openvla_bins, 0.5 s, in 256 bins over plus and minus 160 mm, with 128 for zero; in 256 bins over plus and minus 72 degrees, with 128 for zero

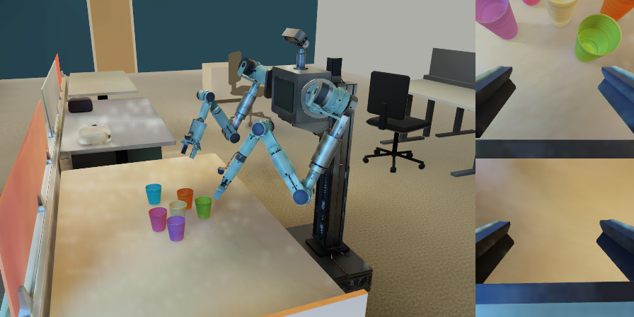R -266 -11 2184, -36 93 4, -61 -27 75, 75. L -82 145 1728, -49 78 39, 19 -34 92, 75. Base. Head 0 51. Camera 884, 0 -94 -34

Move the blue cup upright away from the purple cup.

80 154 66 130 126 116 199 128 128 128 128 128 128 255 128 128 128 128 128
